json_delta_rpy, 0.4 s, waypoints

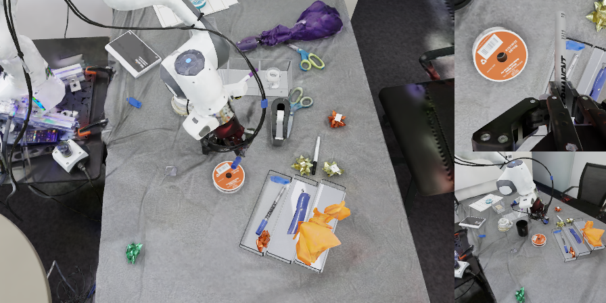R 626 -316 179, 33 -17 -93, 92 -16 36, 13. Camera 561 -820 1161, 3 46 -89, 100 -6 0

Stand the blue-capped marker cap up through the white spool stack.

{"arm": {"position": {"x": -46.7, "y": 62.2, "z": 24.0}, "rotation": {"roll": -7.8, "pitch": 1.9, "yaw": 2.5}, "grip": 0.04}}
